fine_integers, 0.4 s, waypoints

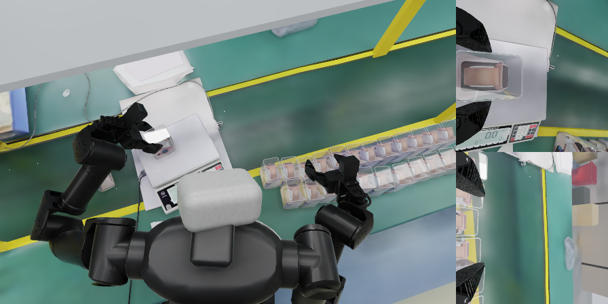R 379 -344 246, 81 20 -56, 25 -97 2, 92. L 421 246 236, 31 -48 -82, -84 -53 -1, 67. Camera -33 -26 1284, 37 1 -93, 5 -100 1
37874,-34360,24620,-26649,-3524,-14231,9240,42051,24596,23563,24116,-13305,7598,6653

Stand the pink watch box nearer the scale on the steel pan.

37874,-34360,24620,-26649,-3524,-14231,9240,42292,21174,22659,23885,-13601,7528,5506
